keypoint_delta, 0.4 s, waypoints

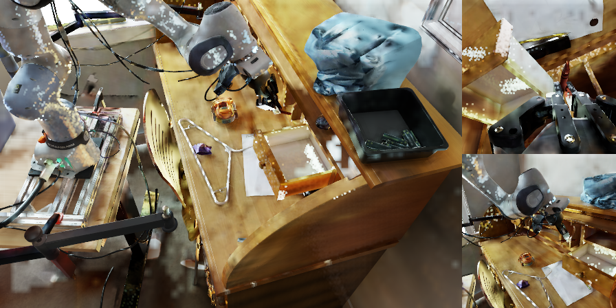R 136 737 789, 49 87 -10, 28 -5 96, 7. Camera 1001, 0 77 64, 100 0 0

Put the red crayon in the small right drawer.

R500477389522491530513489517
